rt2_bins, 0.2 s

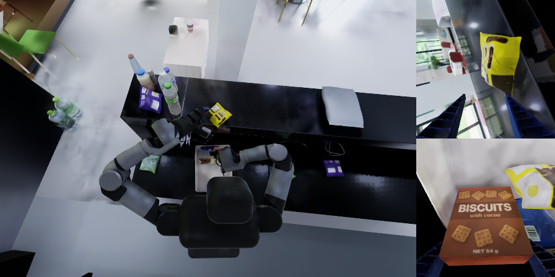R 397 -55 132, 36 1 -93, -2 100 0, 96. L 500 46 488, 59 -63 -50, -35 36 -86, 61. Camera 54 54 1281, 36 -2 -93, -1 -100 1

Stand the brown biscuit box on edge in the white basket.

0 128 128 126 128 128 128 33 128 128 128 128 128 128 104
